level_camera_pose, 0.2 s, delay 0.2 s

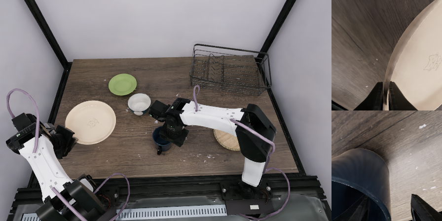R 38 788 352, -3 100 1, 89 3 -45, 42. L -343 716 319, 17 87 46, 44 -48 76, 5. Camera 860, 1 84 54, 100 -1 0
R509697338497600501589503455042 L414679330517587546544452576005

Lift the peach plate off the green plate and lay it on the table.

R509697338497600501589503455043 L416695325525587543543450576000
